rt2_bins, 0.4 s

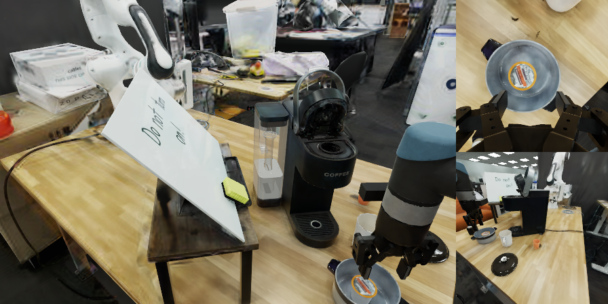R 375 193 114, 0 0 -100, -66 -75 1, 62. Camera 292 643 589, 67 -55 -49, -64 -76 -2

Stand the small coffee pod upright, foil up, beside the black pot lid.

0 138 130 115 129 128 128 72
